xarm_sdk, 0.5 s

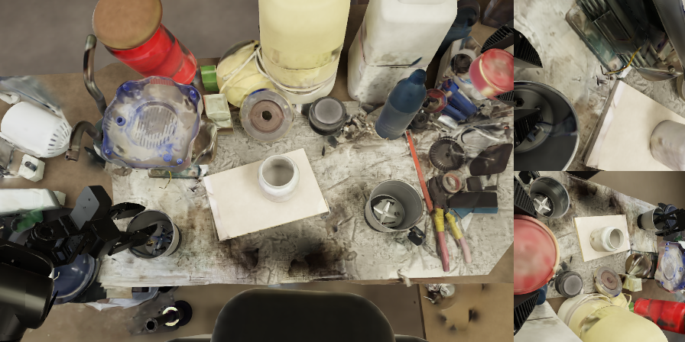R 446 -317 339, -4 68 -73, 100 7 1, 75. L 290 308 59, 33 -49 -81, -78 -62 6, 46. Camera 145 6 868, 29 6 -95, -1 -100 -7
right.set_servo_cartesian([445.8, -316.5, 339.0, 178.9, -43.2, 94.7])
right.set_gripper_position(671)
left.set_servo_cartesian([289.8, 308.0, 59.0, 176.1, -35.8, -49.5])
left.set_gripper_position(413)

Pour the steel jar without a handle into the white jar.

right.set_servo_cartesian([445.8, -316.7, 339.0, 178.8, -43.2, 94.7])
right.set_gripper_position(301)
left.set_servo_cartesian([290.4, 307.4, 57.3, 176.1, -35.8, -49.6])
left.set_gripper_position(0)
